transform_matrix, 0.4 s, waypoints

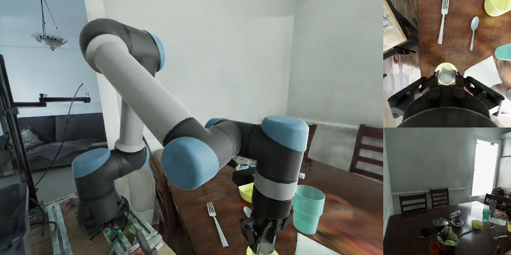R 524 177 123, -10 5 -99, 50 87 -1, 38. Camera 602 -158 475, -63 74 -21, 77 64 -4
matrix: -0.862 0.498 -0.098 0.524 0.495 0.867 0.050 0.177 0.110 -0.006 -0.994 0.123; gripper: 0.038

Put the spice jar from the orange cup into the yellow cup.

matrix: -0.862 0.498 -0.101 0.524 0.495 0.867 0.051 0.177 0.113 -0.006 -0.994 0.119; gripper: 0.000
